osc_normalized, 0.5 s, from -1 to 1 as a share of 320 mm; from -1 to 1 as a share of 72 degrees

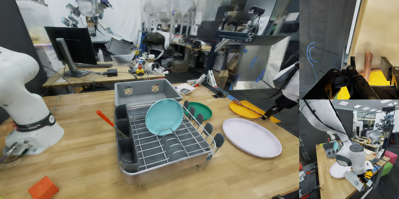R 514 -265 19, 21 4 -98, -17 99 0, 46. Camera 180 578 496, 80 -24 -54, -28 -96 2

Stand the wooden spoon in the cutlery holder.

[-0.001, -0.001, 0.000, 0.000, 0.000, 0.000, 0.94]
